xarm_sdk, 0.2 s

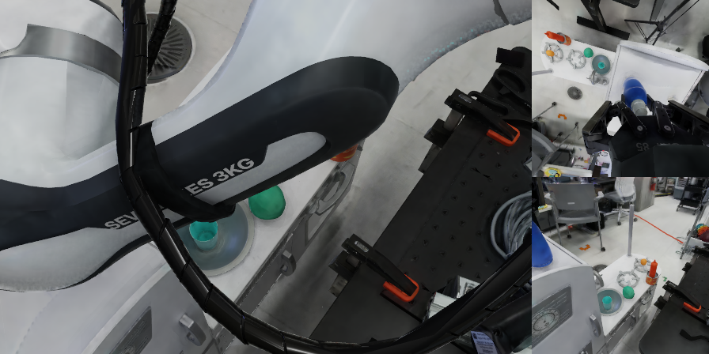R 586 379 459, 0 0 -100, -33 94 0, 48. Camera 277 413 1077, 25 -31 -92, -78 -62 0
arm.set_servo_cartesian([585.5, 378.7, 459.5, -179.9, 0.2, -160.7])
arm.set_gripper_position(471)

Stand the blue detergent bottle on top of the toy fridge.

arm.set_servo_cartesian([589.4, 382.9, 454.2, -180.0, 0.2, -160.6])
arm.set_gripper_position(144)
